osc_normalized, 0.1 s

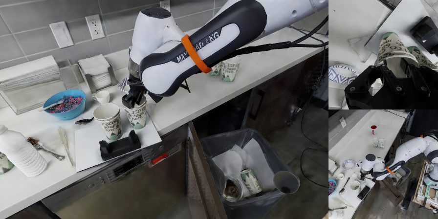R 673 367 105, 33 19 -93, -48 88 0, 39. Camera 160 519 517, 67 -36 -65, -52 -85 -7

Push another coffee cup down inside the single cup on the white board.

[0.003, 0.001, 0.043, 0.000, 0.000, 0.000, 0.44]
